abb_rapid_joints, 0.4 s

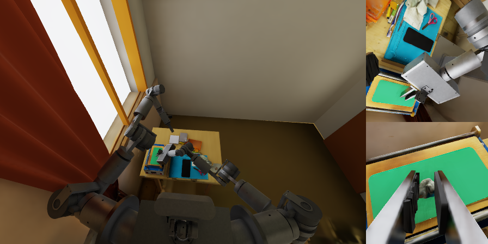R joints 154 -108 -130 -29 40 53 -23, 478 250 159, 25 69 -68, 94 -34 0, 13. L joints -24 111 -41 34 -76 103 46, 571 138 418, -28 -45 -85, -81 -35 46, 96. Camera -103 4 1277, 65 4 -76, 8 -100 1
T_ROB_R: MoveAbsJ [154.5,-108.4,-129.6,-29.1,40.1,53.0,-22.8], vmax, fine, tool0;
T_ROB_R: g_MoveTo 13.5;
T_ROB_L: MoveAbsJ [-23.6,111.3,-41.3,34.3,-75.5,103.2,46.0], vmax, fine, tool0;
T_ROB_L: g_MoveTo 95.7;

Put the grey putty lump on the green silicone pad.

T_ROB_R: MoveAbsJ [153.7,-108.6,-129.7,-26.4,41.0,50.2,-24.9], vmax, fine, tool0;
T_ROB_R: g_MoveTo 0.0;
T_ROB_L: g_MoveTo 96.0;
